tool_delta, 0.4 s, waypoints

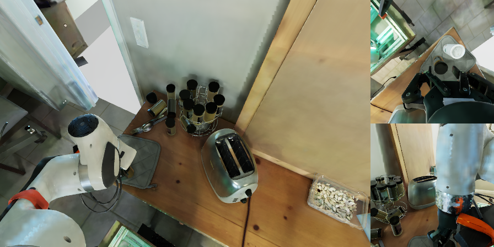R -238 752 228, 0 100 3, -38 -3 92, 68. Camera 853, 0 88 48, 100 0 0

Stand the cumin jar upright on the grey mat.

R454529468502495500501
